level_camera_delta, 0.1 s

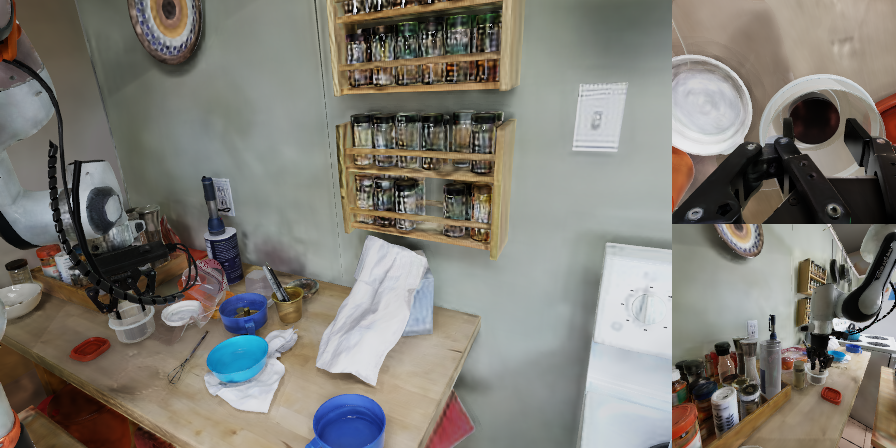R -493 494 814, 0 100 0, -79 0 -61, 46. Camera 547, -3 36 93, 100 8 0

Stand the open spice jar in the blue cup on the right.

R500497499500500500501
